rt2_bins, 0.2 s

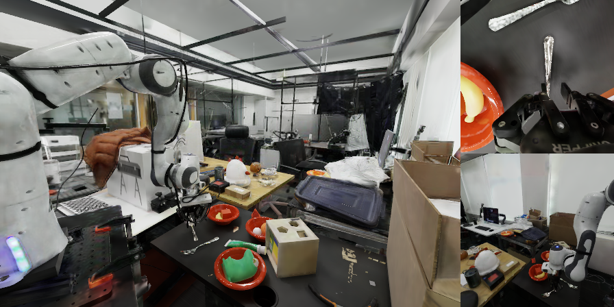R 476 216 34, -2 -1 -100, -97 23 2, 32. Camera 169 -561 548, 56 81 -20, 82 -57 0

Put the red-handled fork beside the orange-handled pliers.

0 128 128 126 128 128 128 162
